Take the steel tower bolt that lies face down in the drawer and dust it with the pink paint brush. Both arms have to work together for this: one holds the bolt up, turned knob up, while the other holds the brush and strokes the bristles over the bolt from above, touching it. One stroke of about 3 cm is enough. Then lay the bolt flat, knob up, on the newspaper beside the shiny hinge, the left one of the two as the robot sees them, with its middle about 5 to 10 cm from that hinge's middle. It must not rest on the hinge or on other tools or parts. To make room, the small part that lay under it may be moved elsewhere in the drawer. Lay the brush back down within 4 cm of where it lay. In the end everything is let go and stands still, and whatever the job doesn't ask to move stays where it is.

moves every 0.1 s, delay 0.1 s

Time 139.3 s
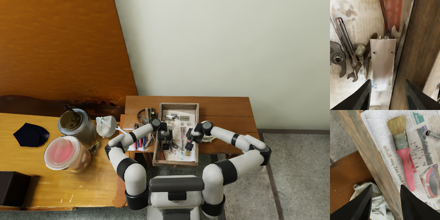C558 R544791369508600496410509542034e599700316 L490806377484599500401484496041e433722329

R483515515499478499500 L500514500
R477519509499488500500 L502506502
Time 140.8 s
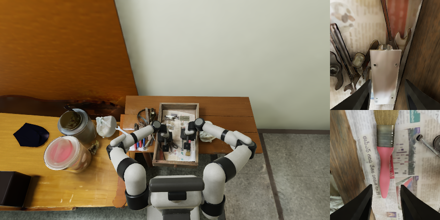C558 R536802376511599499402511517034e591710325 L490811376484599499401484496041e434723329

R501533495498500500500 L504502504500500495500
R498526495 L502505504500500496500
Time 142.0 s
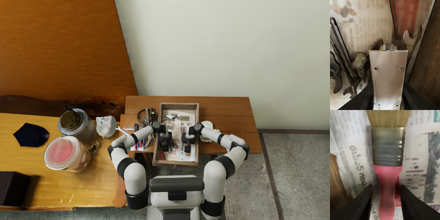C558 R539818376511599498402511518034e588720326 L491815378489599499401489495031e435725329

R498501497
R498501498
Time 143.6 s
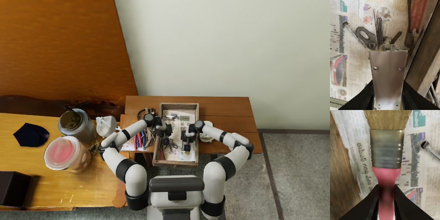C558 R536806374508600497402509517018e590713325 L496789378516599493403514482031e425715325

R502447508507509499490 L498471501489482468490
R499443509509511500490 L498471501489482468490
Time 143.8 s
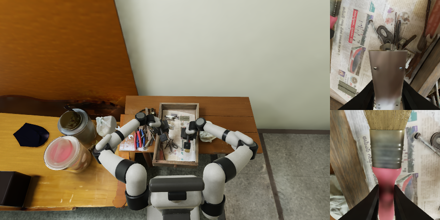C558 R535797375508600499403508521018e593707324 L496783379539592490411534468031e421714322

R499442509510512500490 L499470502490482469490
R498442509509513500490 L500469503490482468490
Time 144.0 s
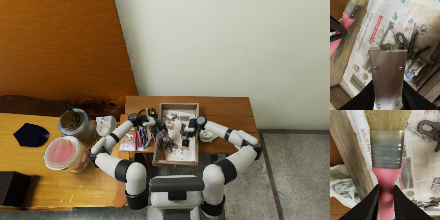C558 R534786377506600505404505529018e595701322 L496777379559580491426550455031e417714318

R498442509509514500490 L500468502490483468490
R497442508510514500490 L500469502490483468490
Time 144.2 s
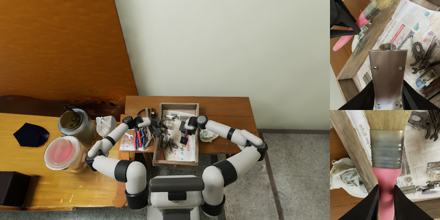C558 R532776378506599510407502537018e596696319 L497770380577564495445561443031e414715314

R497441509510513500490 L500468503490482468490
R497441509509513500490 L500468503490484467490
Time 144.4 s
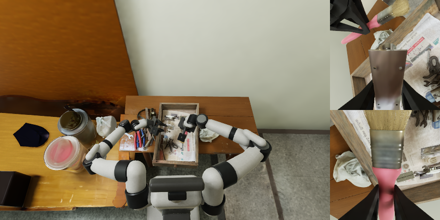C558 R530765379506599516411498545018e597691317 L497763381589545501468567433031e411717310

R496441509510513500490 L499468502490487467490
R495441507510513500490 L498469501489492468490
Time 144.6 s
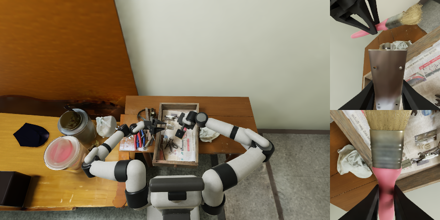C558 R529754381506598521415494553018e597686316 L497757381597523509491567426031e410719308

R495441506509513501490 L498469499489496468490
R495441507509513501490 L496472499490501468490
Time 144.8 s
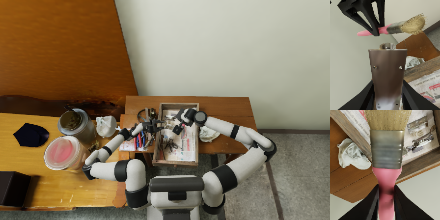C558 R527743382507596527420490559018e596682315 L496751381599502513510561421031e410723306

R494441507510513501490e488467492 L497474497490506469490
R492442505510513501490e484466492 L497475496491510468490
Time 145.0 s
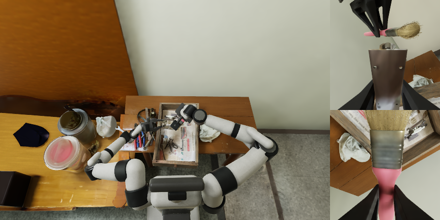C558 R526732384509594532426485565018e595677313 L495745381597481513521552417031e412727306

R489440505510512501490 L497475494492513468490
R489449506508511501490 L497475493492514467490
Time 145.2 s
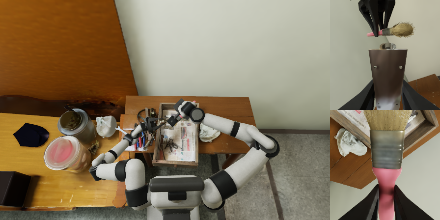C558 R524720385510592538431479570018e592671312 L494740380591460508525542413031e415734307

R487456505507510501490 L497476493492515467490
R480468502505507500490e476476501 L495476494492514467490
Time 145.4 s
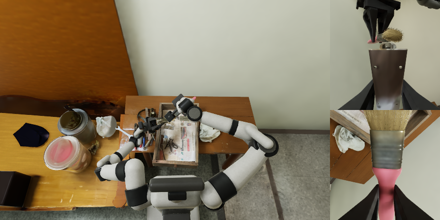C558 R522712386512590541437475574018e589667312 L493735379581441502525531408031e419740307

R477476501504505500490e473476501 L496475493492514468490
R473487501503503500490 L495475493493514467490
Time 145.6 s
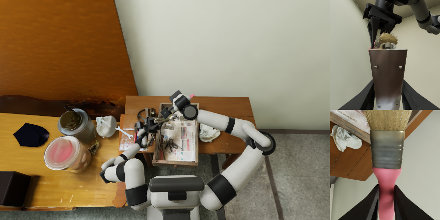C558 R518706387514589544441472576018e585664313 L492730378565424499522520404031e423747306

R469497501 L494475494493514467490
R469506500 L494476494492514467490
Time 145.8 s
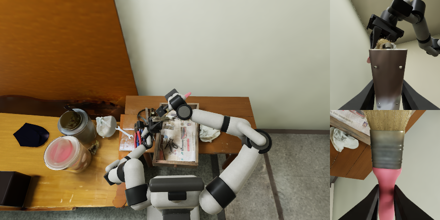C558 R512703387514588546442470576018e580661315 L490725377546411498516511402031e428753305

R469506499e470488508 L494476494493515467490e529530486
R482503499e479488501 L496485496496509480490e521521489
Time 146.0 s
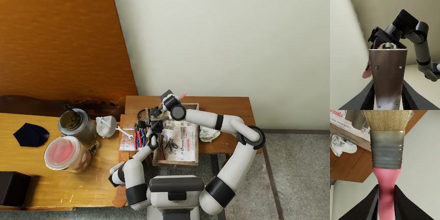C558 R506705387514588545442471576018e576661318 L489721376525403499507502400031e433758303

R492496499 L498495497499502493490
R500495501
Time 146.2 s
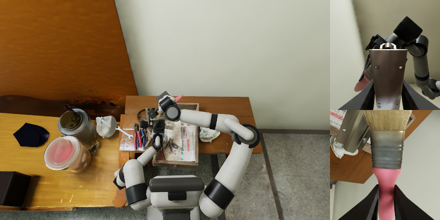C558 R503707387515589544441472576018e572659318 L489718375513401500501500400031e437762301

R501496500
R501496500
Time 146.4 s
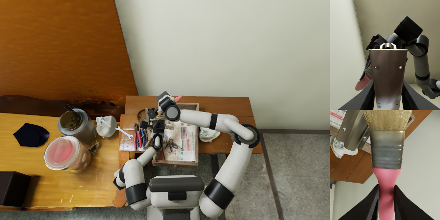C558 R503707387515589544441472576018e572659318 L489718375513401501501500400031e437762301

R501497500
R501497500
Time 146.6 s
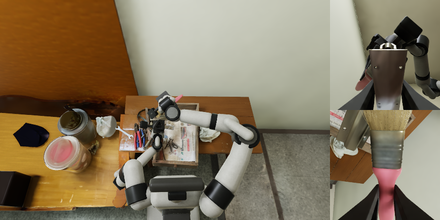C558 R503707387515589544442472576018e572659318 L489718375513401501502500400031e437762301

R501498500
hold
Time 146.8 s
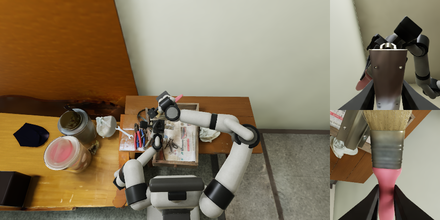C558 R503706387515588544442472576018e572658318 L489718375513401501502500400031e436762301

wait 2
R501503502
R501508503
R502511503
R503512502e497497497
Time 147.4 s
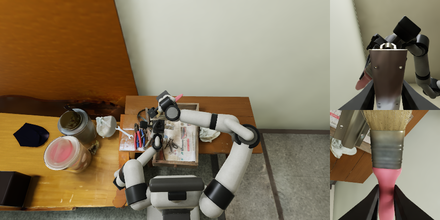C558 R503706388514588545443470576018e572658318 L489718375513401501502500400031e436762301

R508510501e500495493
R511505499
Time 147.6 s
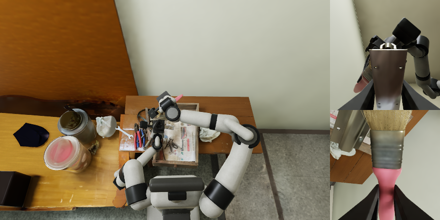C558 R504709388514588545442470576018e572658317 L489718375513401501502500400031e436762301

R513502500
R515505500
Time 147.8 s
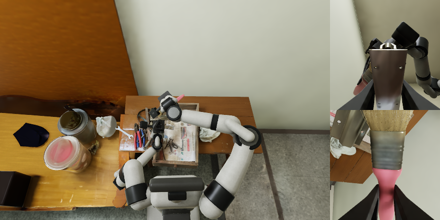C558 R506708389514588546443469576018e573657316 L489718375513401501502500400031e436762300

R514506498
R513506498
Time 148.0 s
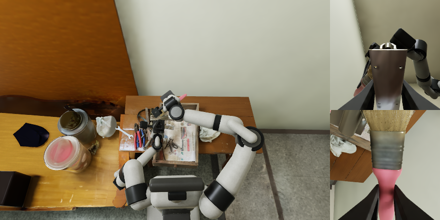C558 R509708389514588546443469576018e574657314 L489718375513401501502500400031e436762300

R513506498
R513507499
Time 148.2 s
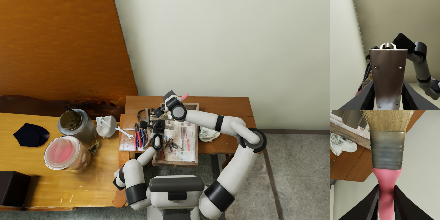C558 R511708389514587546443469576018e576657313 L489718375513401501502500400031e436762300

R513507498e505498492
R513507498e505498491
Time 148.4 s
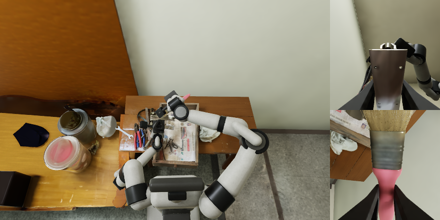C558 R513709389514588546443469576018e577657312 L489718375513401501502500400031e436762301

R509505498
R504504499
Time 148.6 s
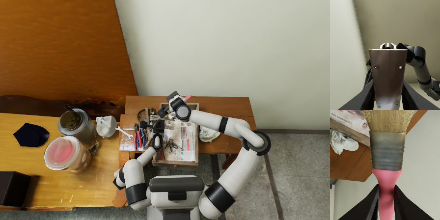C558 R516709389514588546443469576018e578657310 L489718375513401501502500400031e436762301

R500504499
R500504498
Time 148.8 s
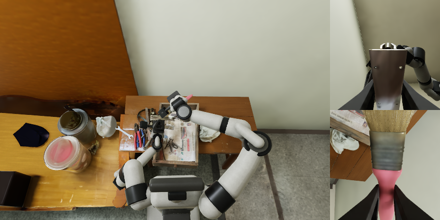C558 R516709389515588546444469577018e579657310 L489718375513401501502500400031e436762301

R500504498
R500504498
R500503499
R500503499
R500503499
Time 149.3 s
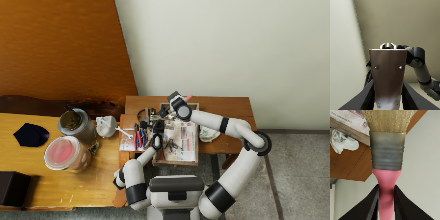C558 R516710389514588546443469576018e579657310 L489718375513401501502500400031e436762300

R500502499
hold
R514495504
R528489508
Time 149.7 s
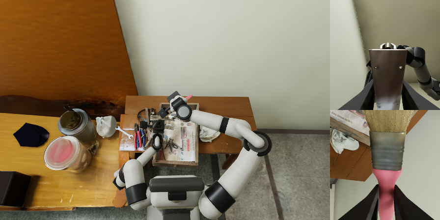C558 R516710389514588546442470576018e579657310 L489718375513401501502500400031e436762300

R536495509499500500490
R534505508498498500490
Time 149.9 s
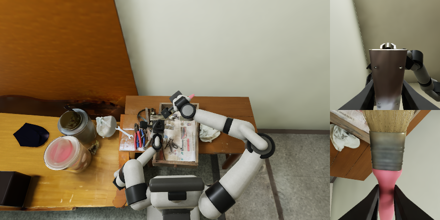C558 R521709389514588545440472575018e582657307 L489718375513401501502500400031e436762300

R522533500494492499490
R514554495491487498490
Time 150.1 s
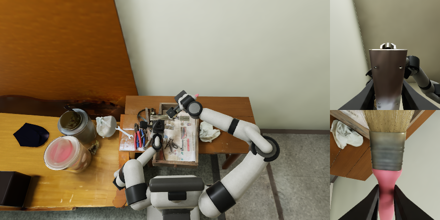C558 R526712390513590542438474574018e585659306 L489718375513401501502500400031e436762300

R512570490488485498490
R509570489488485498490
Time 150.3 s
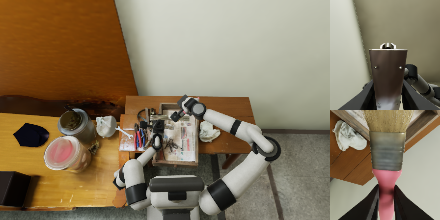C558 R530724389511593536430481569018e588662307 L489718375513401501502500400031e436762300

R509567490489485498490
R508568491489484498490
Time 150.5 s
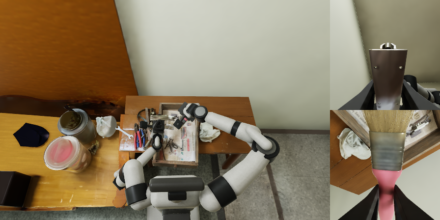C558 R531738385509595529422488562018e590667309 L489718375513401501502500400031e436762300

R509569492489485498490
R506570490488484498490
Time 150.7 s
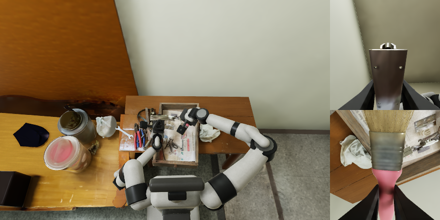C558 R533752383508597522416495554018e590672312 L489718375513401501502500400031e436762300

R505570489488483498490
R505570490488483498490
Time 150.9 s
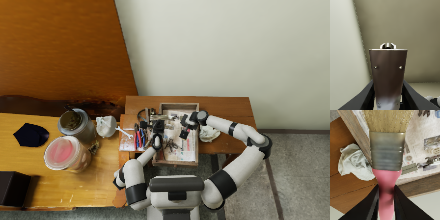C558 R535766381507599514410500544018e590677317 L489718375513401501502500400031e436762300

R504570490488484498490e494544526
R503570490489484498490e491547525
